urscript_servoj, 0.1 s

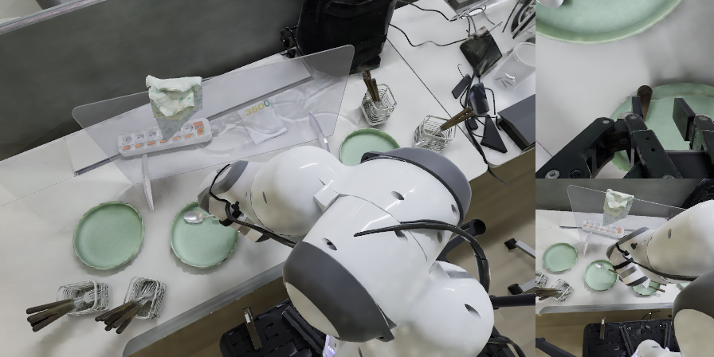R joints 6 14 12 -149 75 169 -117, 420 110 81, 15 28 -95, -87 49 1, 36. Camera 138 173 1039, 34 -17 -92, -45 -89 0
servoj([0.1004, 0.2502, 0.2111, -2.6008, 1.3109, 2.9533, -2.0478])
rq_move(152)

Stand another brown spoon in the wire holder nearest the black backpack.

servoj([0.0883, 0.3408, 0.2291, -2.5348, 1.3909, 2.9878, -2.1374])
